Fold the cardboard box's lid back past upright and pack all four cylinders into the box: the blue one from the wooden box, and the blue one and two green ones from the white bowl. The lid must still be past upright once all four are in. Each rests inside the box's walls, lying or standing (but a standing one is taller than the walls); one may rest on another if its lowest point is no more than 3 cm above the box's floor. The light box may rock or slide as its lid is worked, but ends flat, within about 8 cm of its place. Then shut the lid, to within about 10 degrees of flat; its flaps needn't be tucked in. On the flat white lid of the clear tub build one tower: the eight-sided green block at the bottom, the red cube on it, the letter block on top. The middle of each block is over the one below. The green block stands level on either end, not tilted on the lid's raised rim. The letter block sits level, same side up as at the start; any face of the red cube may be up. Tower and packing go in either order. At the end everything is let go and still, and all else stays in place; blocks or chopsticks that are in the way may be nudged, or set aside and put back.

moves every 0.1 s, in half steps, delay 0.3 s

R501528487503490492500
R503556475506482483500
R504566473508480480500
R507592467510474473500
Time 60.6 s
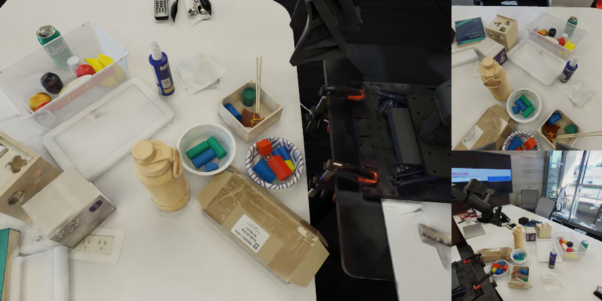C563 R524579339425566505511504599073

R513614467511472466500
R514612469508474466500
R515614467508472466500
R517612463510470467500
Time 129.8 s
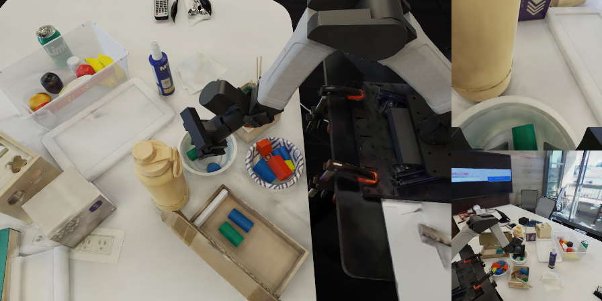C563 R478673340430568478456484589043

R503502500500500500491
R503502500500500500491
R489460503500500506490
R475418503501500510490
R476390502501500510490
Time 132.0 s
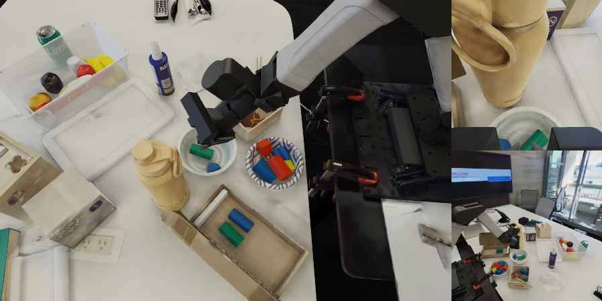C563 R483654334434571476454487588014

R465436516490550499531
R465434516493550499517
R465432516493550499500
R463432514492550500500
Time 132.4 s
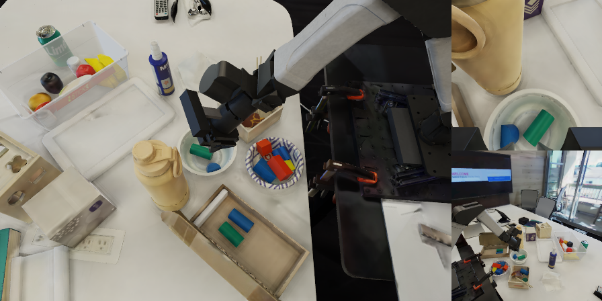C563 R488657335441579484470497595038

R463434514492550500500
R465438513492552500500
R465444513492550500500
R469458511493548499500
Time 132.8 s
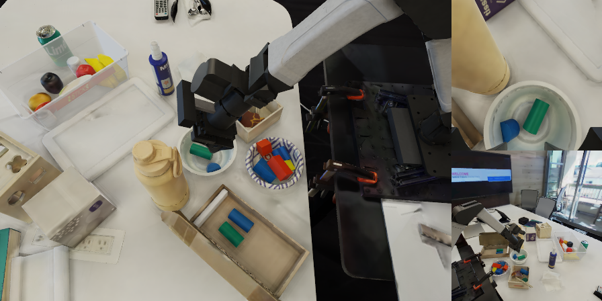C563 R490655337447585493493503600045

R473470513493546496500
R475494511496534499500
R477512509499522501500
R482522507501512501500
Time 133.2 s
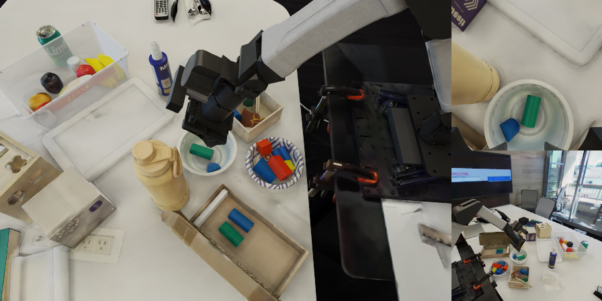C563 R490651339453588501516507598045

R480516506501508504500
R476506507503506506500
R477502506503504506500
R479504507501504504500
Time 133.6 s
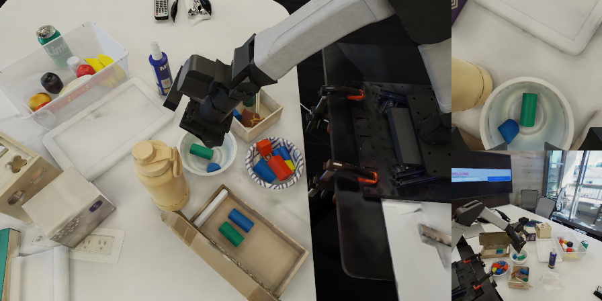C563 R491655339457590504526508596045

R477506506501504504500
R476504504503504506500
R473496504501502507500
R472488506503502508500
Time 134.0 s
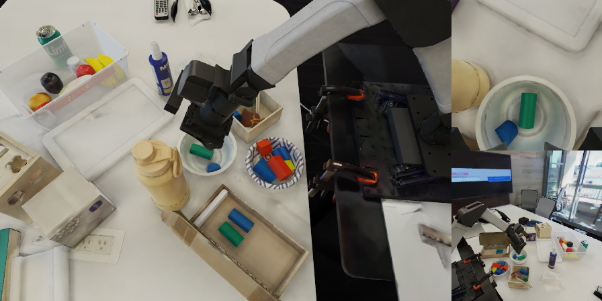C563 R491658339458591505527508596045

R472486506503502508500
R472486506503502508500
R475486506501502507500
R475486506501502507500
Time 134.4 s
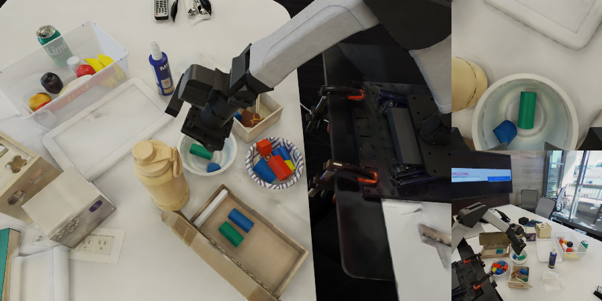C563 R492659339459591505527507596045

R477486506501502507500
R484490504
R493496501
hold
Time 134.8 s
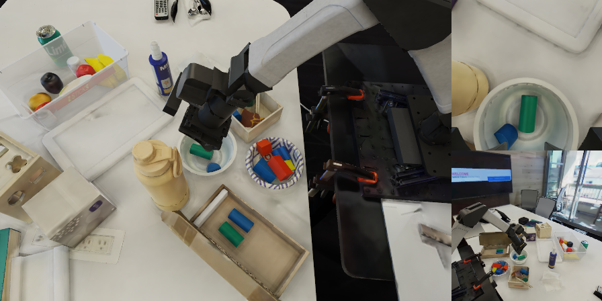C563 R490659339457590505527508596045

hold
hold
hold
R486524503500504506500
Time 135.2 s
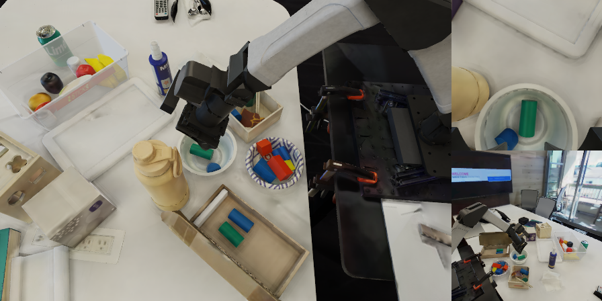C563 R488658340455589506528508596045

R470546507501506513500
R470564507501508513500
R483566506501508507500
R492548506501508504500
R492534506500508506500
R486524506501506507500
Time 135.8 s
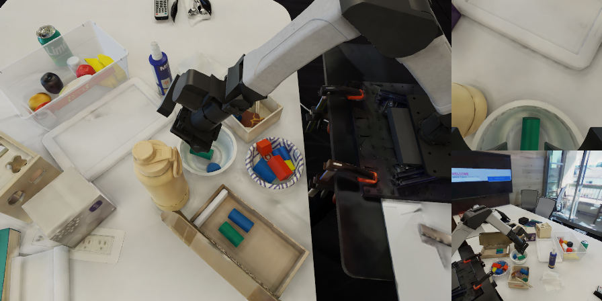C563 R482665341448585508530509595045

R494518503501504504500
R506520500
R511520500500502497500
R516522499500500494500
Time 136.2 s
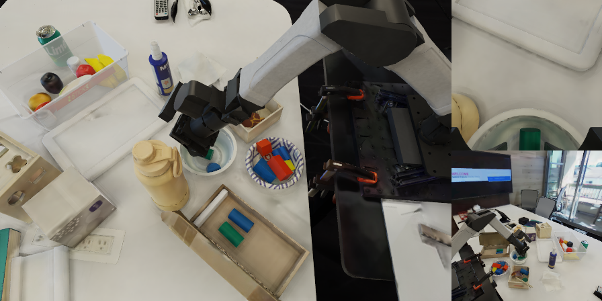C563 R480671342445583510533510594045

R518520499499500493500
R518520499499500493500
R516518499499500493500
R517522497499500493500
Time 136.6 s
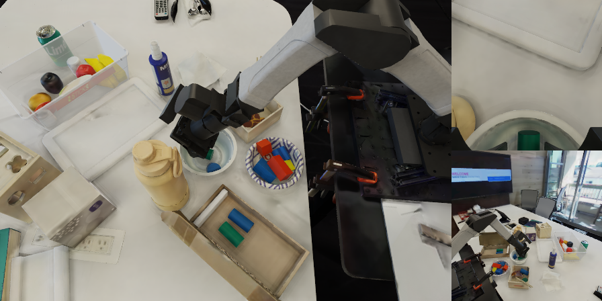C563 R480673342445582511534510594045

R517522497499500493500
R516516499
R511508497
R510504499
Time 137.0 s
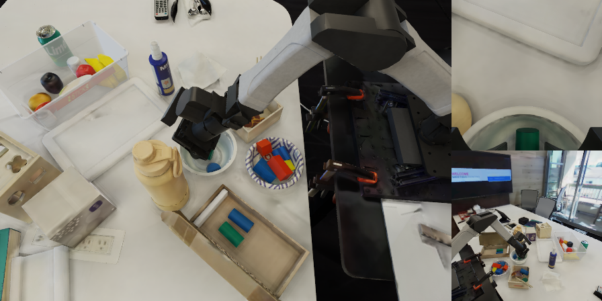C563 R481675342446584511534510594045

R510504499
R510504499
R508504497
R508504497
R508504497
R507504499
R507504499
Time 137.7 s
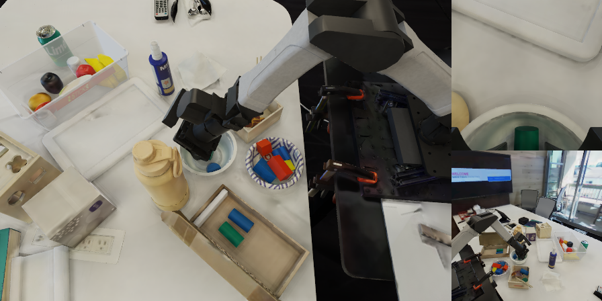C563 R482676342447584511534509593045

R507504499
R506504500
R507504499
R506502497
R506502497
R506502500
R506502500
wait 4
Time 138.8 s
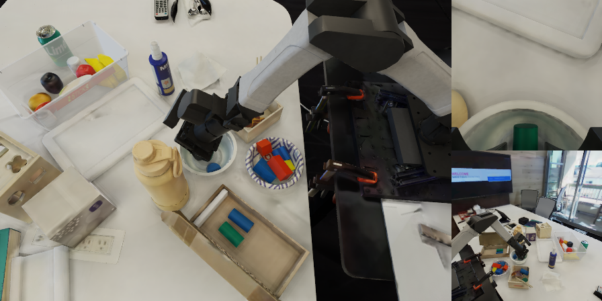C563 R483677342448585511534509593045

R497498500500498500470
R497498500501498501470
R497498500501500501486
R497498500501500501491
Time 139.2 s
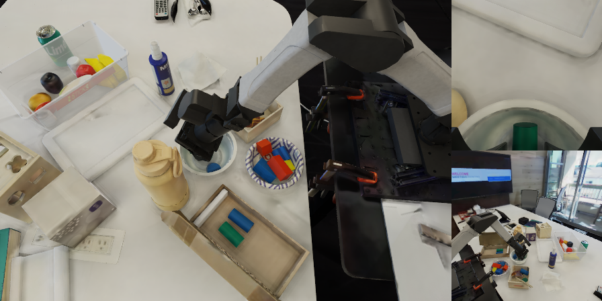C563 R483677342448585511534509593038

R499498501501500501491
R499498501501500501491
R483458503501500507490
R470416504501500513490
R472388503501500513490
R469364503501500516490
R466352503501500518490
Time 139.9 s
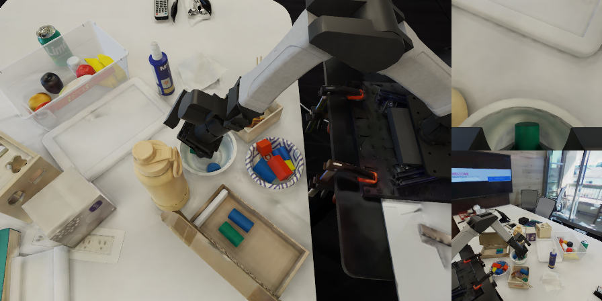C563 R484677341449585510534509594025

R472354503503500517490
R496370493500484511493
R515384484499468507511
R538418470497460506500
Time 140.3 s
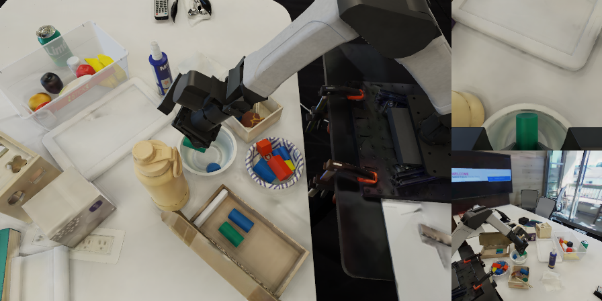C563 R482661342446584511534510594014

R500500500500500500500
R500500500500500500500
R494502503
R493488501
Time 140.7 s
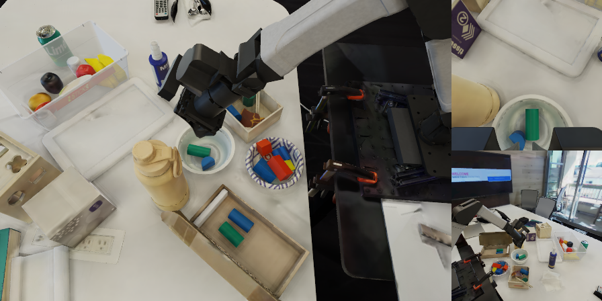C563 R485648339444583504524511596015

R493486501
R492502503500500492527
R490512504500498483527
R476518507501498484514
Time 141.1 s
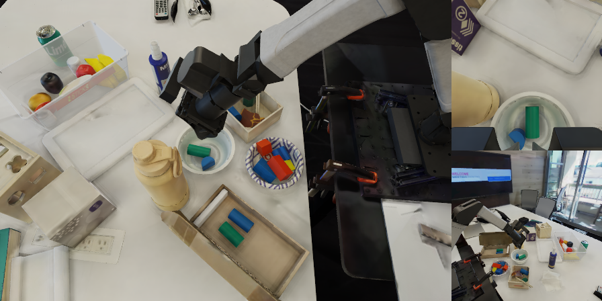C563 R485649339445584504524511596015

R470508507
R475506509501498496500
R477504509501498493500
R475508509501498493500
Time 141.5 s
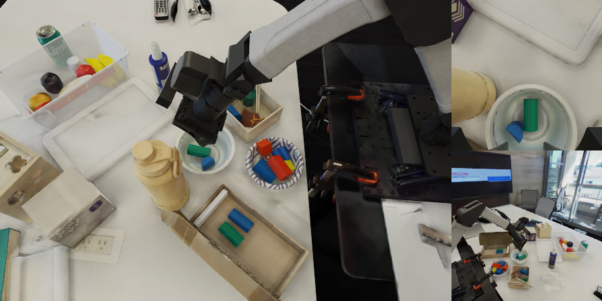C563 R487652339454589504525509596043

R476510510501498493500
R479512510501498493500
R477510511501498493500
R477504511
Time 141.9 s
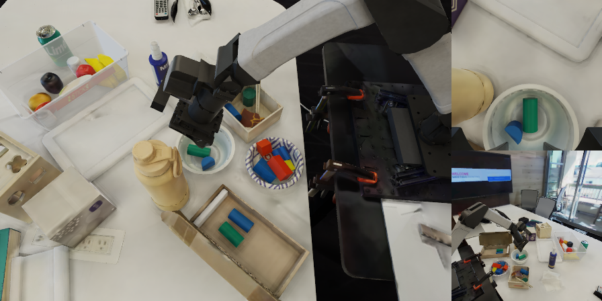C563 R486655339461592503525507596042

R479498510
R482494510
R482492510
R482492510
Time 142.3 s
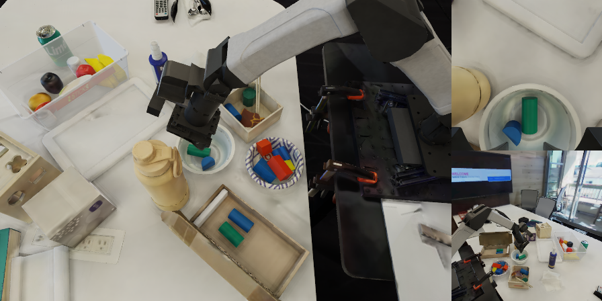C563 R486658339466594503525506597042

R482492510
R486496509
R493500507
R499504504
hold
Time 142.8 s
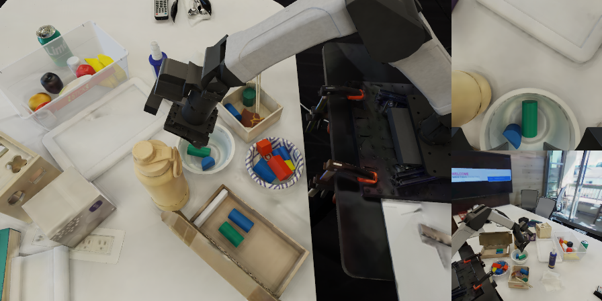C563 R484656340464593503525506597042

hold
hold
hold
R489522500501502504500
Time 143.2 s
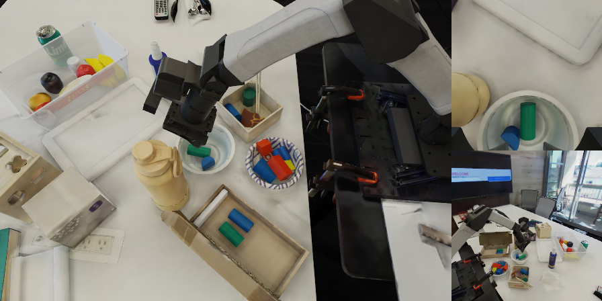C563 R483657341464593503525506597042

R480546503501502507500
R476566504503502508500
R484568504503502506500
R489548503
R490534504501502504500
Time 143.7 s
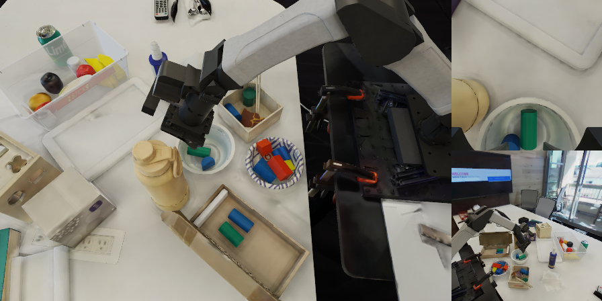C563 R481661341461592504524506597042

R484526504501502507500
R486516503501502507500
R497516503
R501516501501502501500
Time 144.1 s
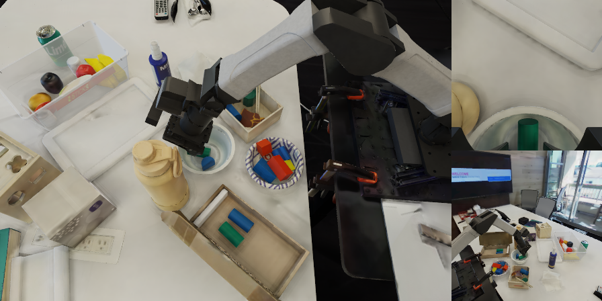C563 R479670341460592504525506597042

R507518501501502499500
R513520501
R513522501501502496500
R511520500
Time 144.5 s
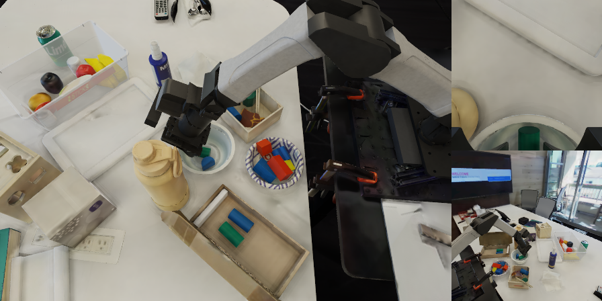C563 R478672341458591505524507597042

R513522501501502496500
R511522500
R510516499
R507510499
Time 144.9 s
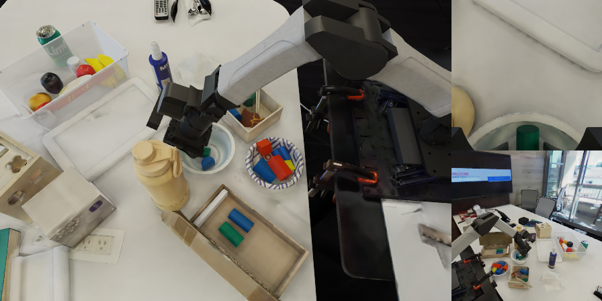C563 R479674341460591505525506597042

R506506500
R506506500
R504506499
R508508500
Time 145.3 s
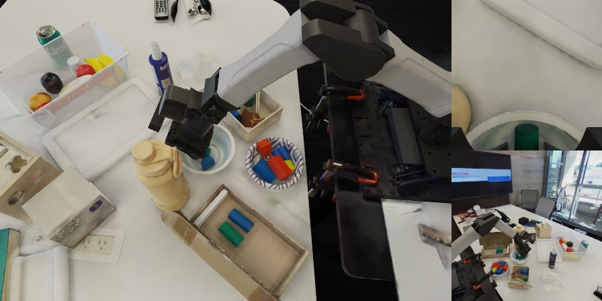C563 R480676342461592505525505597042

R510508499
R510508499
R511506497
R506504497
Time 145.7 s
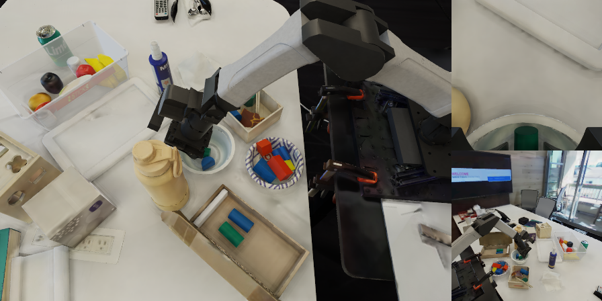C563 R479676342460591506525505597042

hold
hold
hold
R499498499499500499460
